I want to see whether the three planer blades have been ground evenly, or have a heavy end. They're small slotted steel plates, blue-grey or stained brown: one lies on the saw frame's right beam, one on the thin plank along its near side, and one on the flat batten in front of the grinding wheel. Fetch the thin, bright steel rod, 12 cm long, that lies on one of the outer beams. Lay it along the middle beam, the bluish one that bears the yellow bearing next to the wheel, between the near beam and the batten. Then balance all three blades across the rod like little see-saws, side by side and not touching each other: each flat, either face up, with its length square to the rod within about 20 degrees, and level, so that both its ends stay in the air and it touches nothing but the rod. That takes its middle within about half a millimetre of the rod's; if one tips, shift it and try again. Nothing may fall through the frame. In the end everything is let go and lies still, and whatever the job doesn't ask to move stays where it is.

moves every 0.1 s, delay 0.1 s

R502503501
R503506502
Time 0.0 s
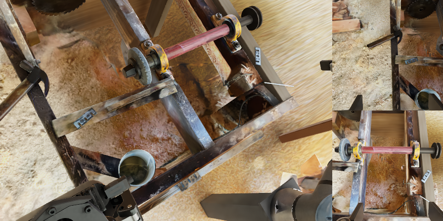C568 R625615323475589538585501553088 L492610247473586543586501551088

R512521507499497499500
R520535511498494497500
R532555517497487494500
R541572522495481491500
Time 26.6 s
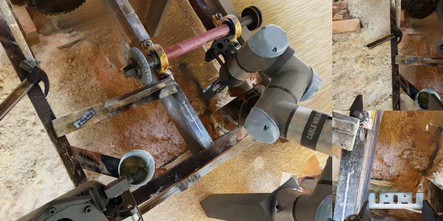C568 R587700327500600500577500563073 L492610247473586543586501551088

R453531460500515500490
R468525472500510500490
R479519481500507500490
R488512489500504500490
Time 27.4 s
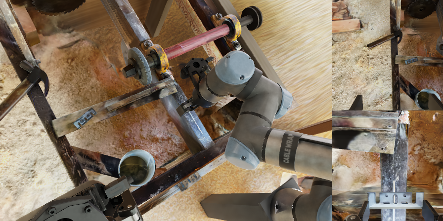C568 R575708317500600500585500552073 L492610247473586543586501551088

hold
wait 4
R500501500498500499490
R500503499497500498490
R500506499493500496490
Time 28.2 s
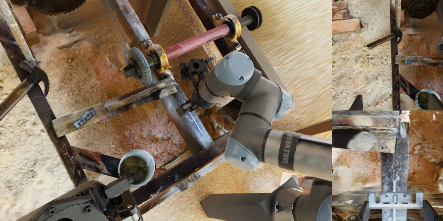C568 R575709317501600499585500552073 L492610247473586543586501551088

R500508500490501495490
R500510500488501493490
R500511500488501493490
R500510500490501494490
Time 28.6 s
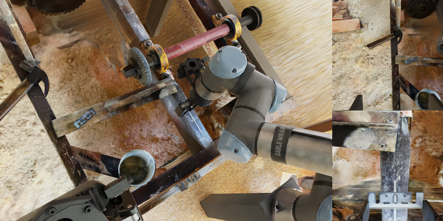C568 R575711317505600492586500552073 L492610247473586543586501551088

R500509500493501496490
R500506500496500498490
R499504500
R499502501
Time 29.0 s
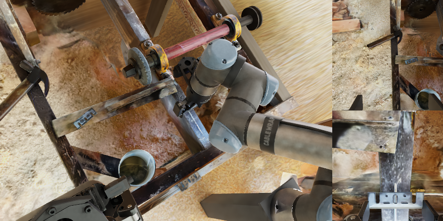C568 R575713316509599485586500551073 L492610247473586543586501551088

hold
hold
hold
hold
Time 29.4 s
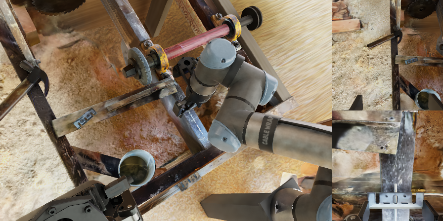C568 R575713316509598485586500552073 L492610247473586543586501551088

hold
hold
hold
hold
hold
hold
hold
hold
hold
hold
hold
hold
hold
hold
hold
hold
hold
hold
hold
R500499500
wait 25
R500498501
R500498501
R500498501
R500497501
R500497501
R500498501
R499498501
R499498501
hold
hold
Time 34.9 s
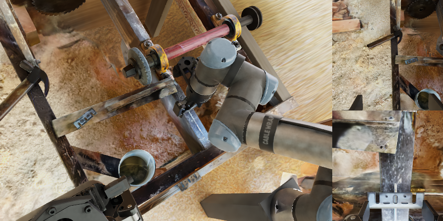C568 R575713316509598485586500551073 L492610247473586543586501551088

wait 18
R500501500
R500502500
R500503500
R500504500
R500503500
R501503500
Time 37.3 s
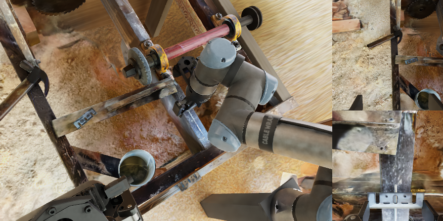C568 R575713317509598485586500551073 L492610247473586543586501551088

hold
hold
hold
hold
hold
hold
hold
hold
hold
hold
hold
hold
hold
hold
hold
hold
hold
hold
hold
hold
hold
hold
hold
R501500499
hold
hold
R501499499
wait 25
R500498500
hold
hold
hold
hold
hold
hold
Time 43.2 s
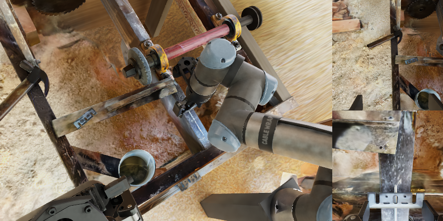C568 R575713316509598485586500551073 L492610247473586543586501551088

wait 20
R500501500
R500502500
R500503500
R500503500
R501502500
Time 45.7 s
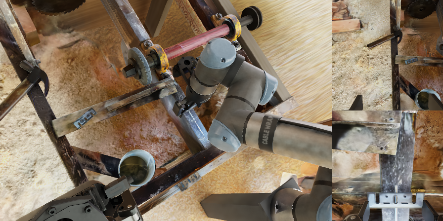C568 R575713317509598485586500551073 L492610247473586543586501551088

R501502500
hold
hold
hold
hold
hold
hold
hold
hold
hold
hold
hold
hold
hold
hold
hold
hold
hold
hold
hold
hold
hold
hold
R501500499
hold
R501499499
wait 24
R501499500
R501498500
R501498500
R500498500
hold
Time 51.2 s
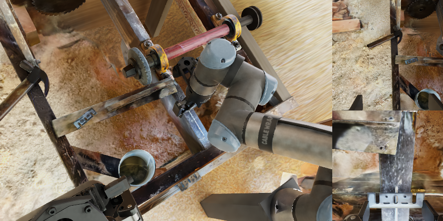C568 R575713316509598485586500551073 L492610247473586543586501551088

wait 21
R501501500
R501502500
R502502500
R502503501
R502502501
R501502501
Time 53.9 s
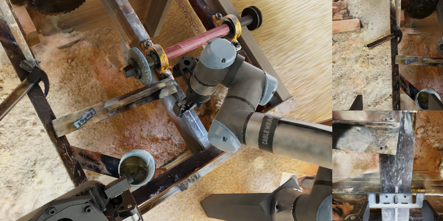C568 R575713317509598485586500551073 L492610247473586543586501551088

hold
hold
hold
hold
hold
hold
hold
hold
hold
hold
hold
hold
hold
hold
hold
hold
hold
hold
hold
hold
hold
R501500500
R501499500
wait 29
R501498500
R501498500
R501498500
R501497500
R500498501
R500498501
hold
hold
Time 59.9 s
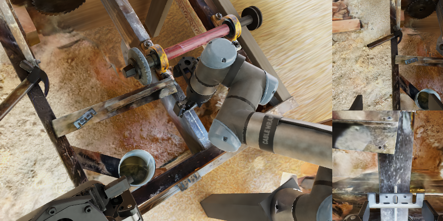C568 R575713317509598485586500551073 L492610247473586543586501551088

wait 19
R500501499
R500502499
R500502499
R501503499
R500502500
hold
hold
hold
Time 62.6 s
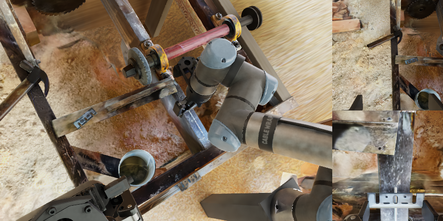C568 R575714317509598485586500551073 L492610247473586543586501551088

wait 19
R500500500500500500514
R500500500500500500514
R500500500500500500514
R500500500500500500514
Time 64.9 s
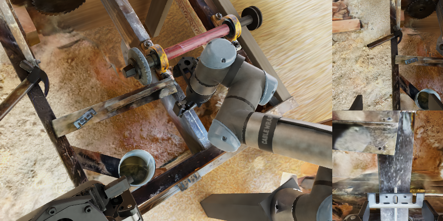C568 R575714317509598485586500551078 L492610247473586543586501551088

R500500500500500500510
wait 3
R500497500 L500503502
R500493500 L500506504
R502476500 L500520512499499499500
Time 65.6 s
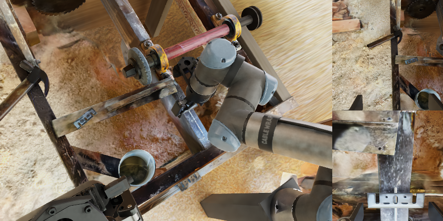C568 R575714317509598485586500551087 L492611248473586543586502551088

R502460501 L501535520498499498500
R516443510502500501500 L501554532495497496500
R531433517503501502500 L502570541493496494500
R553437528504501503500 L502582548490495492500
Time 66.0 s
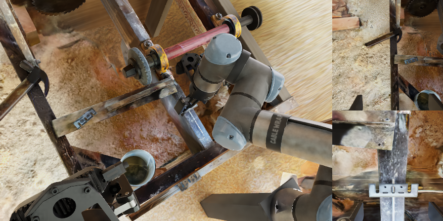C568 R577704318509598485586500551087 L492620253475588541586501552088

R569445536505501503500 L503589553489494491500
R581455542506500504500 L504593555487493490500
R589463545506500503500 L504595556486492490500
R593467546507500504500 L505595556486492489500
